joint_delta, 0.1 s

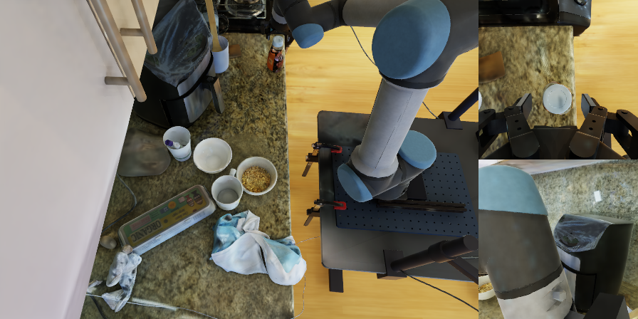R joints -240 -78 112 -144 -101 28, 373 -465 165, 0 -38 -93, -100 0 0, 62. Camera 452 443 949, 3 -45 -89, -100 -7 0

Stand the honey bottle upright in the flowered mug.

R498516510475501498460
